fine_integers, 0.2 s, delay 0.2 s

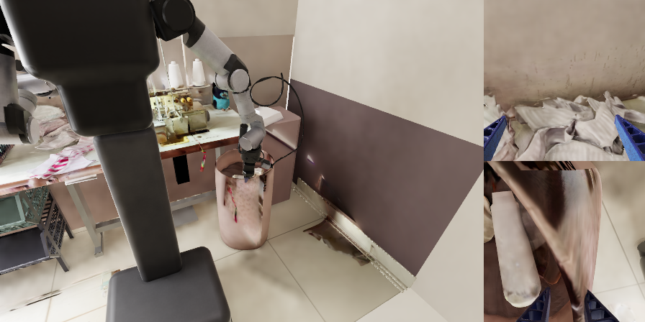R 66 -493 -204, 24 -7 -97, -89 38 -25, 29. L 442 215 229, 95 -15 -27, -15 -99 2, 103. Camera -855 -107 520, 79 -31 -52, -36 -93 0
6622,-49310,-20364,-16404,24646,-2879,2945,44232,21473,22925,24121,-1671,18296,10340

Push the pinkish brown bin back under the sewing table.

8615,-49723,-20065,-16209,24448,-3295,2688,44232,21473,22925,24121,-1671,18296,10340
